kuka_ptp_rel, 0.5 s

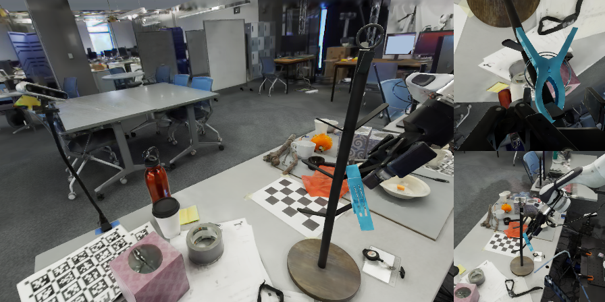R joints 20 2 -24 -139 76 144 -93, 562 48 287, 44 54 -72, -51 81 29, 62. Camera 445 470 541, 71 -56 -44, -64 -76 -7

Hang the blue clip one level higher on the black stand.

PTP_REL {A1 0.04, A2 -0.09, A3 -0.06, A4 -0.05, A5 -0.02, A6 0.00, A7 0.00}
GRIP(61.7)
